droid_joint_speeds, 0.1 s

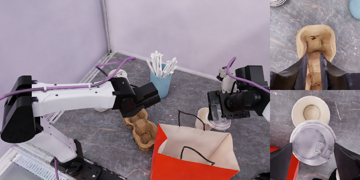R joints 23 94 83 -47 -3 -6, 352 -143 180, 46 26 -85, 50 -86 1, 77. L joints -43 78 60 -59 -45 -90, 258 190 158, 61 39 -69, 70 -67 23, 22. Camera -119 -2 733, 61 27 -74, 41 -91 0

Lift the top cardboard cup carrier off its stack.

[0.01, 0.04, 0.01, -0.04, 0.06, -0.01, 0.14, -0.04, 0.10, -0.02, -0.14, -0.07, -0.19, 0.74]
